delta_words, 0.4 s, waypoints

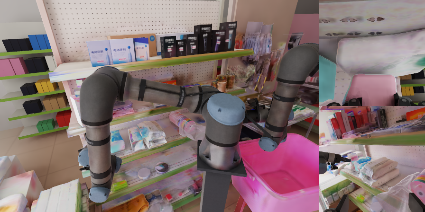R 360 476 801, -96 17 22, 25 20 95, 85. L -447 634 780, -34 47 81, -93 -2 -38, 39. Camera 146, -2 43 90, 100 5 0

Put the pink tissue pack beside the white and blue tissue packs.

R right 0 close 1 L right 5 down 1 away 3 tipaway 0 open 47
